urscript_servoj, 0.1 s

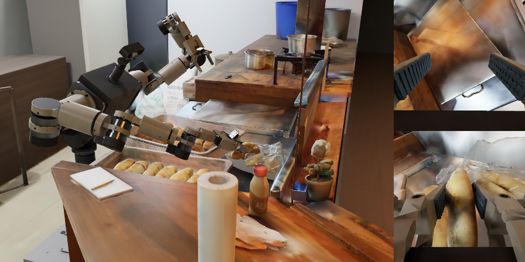R joints 21 94 144 17 19 33 -78, 702 -39 81, 51 75 -43, 73 -64 -24, 33. L joints -77 56 -38 -95 -104 133 -32, 357 462 295, 54 3 -84, -50 -79 -35, 76. Camera 1081 -1675 763, -32 88 -34, 94 34 0
servoj([0.3730, 1.6477, 2.5067, 0.2981, 0.3247, 0.5775, -1.3555]) # right
rq_move(143) # right
servoj([-1.3373, 0.9798, -0.6592, -1.6559, -1.8222, 2.3203, -0.5508]) # left
rq_move(0) # left

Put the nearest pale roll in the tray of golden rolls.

servoj([0.4970, 1.6360, 2.4221, 0.3144, 0.2561, 0.6332, -1.1959]) # right
rq_move(151) # right
